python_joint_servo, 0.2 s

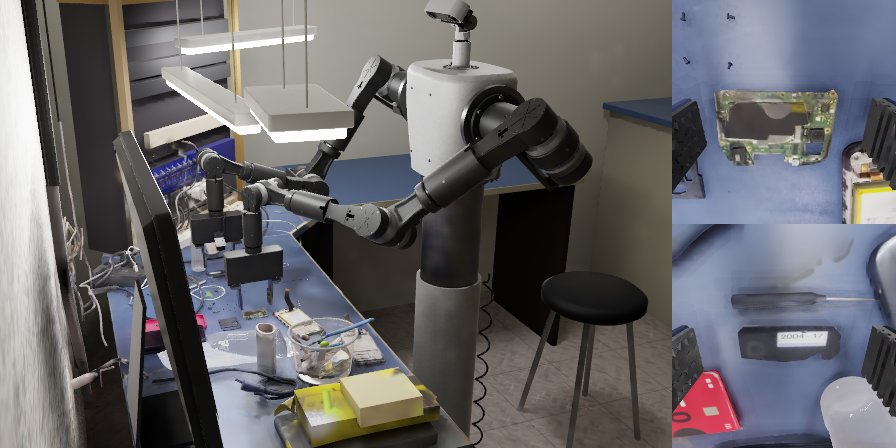R joints -57 89 87 -78 3 111 -87, 587 -286 43, 0 0 -100, 100 -1 0, 74. L joints -134 -115 152 -47 -28 89 26, 547 -17 32, 0 -1 -100, -100 -5 0, 72. Camera 942 1680 875, -32 -88 -34, -94 34 0
right.servo_j([-0.997, 1.550, 1.521, -1.368, 0.050, 1.939, -1.514])
right.gripper.move(0.074)
left.servo_j([-2.330, -2.010, 2.655, -0.818, -0.489, 1.552, 0.458])
left.gripper.move(0.072)

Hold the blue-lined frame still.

left.servo_j([-2.302, -1.970, 2.639, -0.863, -0.496, 1.505, 0.476])
